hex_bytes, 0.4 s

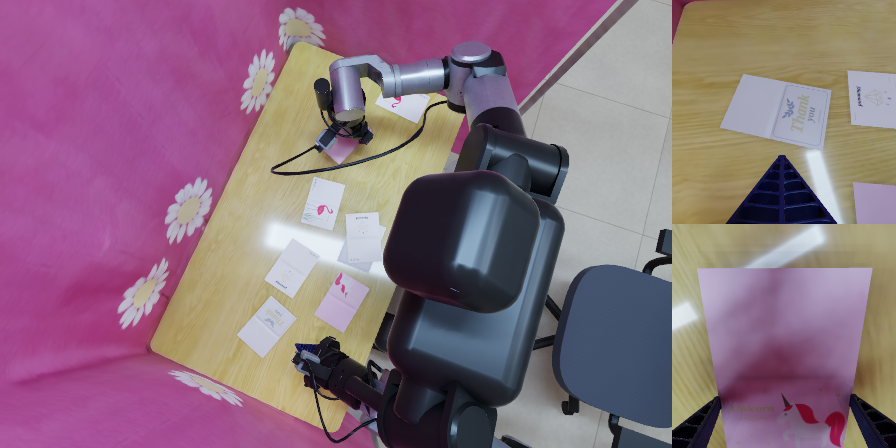R 27 1145 467, -1 100 0, -73 0 68, 93. L -100 1095 -118, -73 59 36, 44 0 90, 0. Camera 1193, -1 99 17, 100 1 0

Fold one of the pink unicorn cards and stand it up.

8328107D57F483085129686087A8417B47F8838FFF
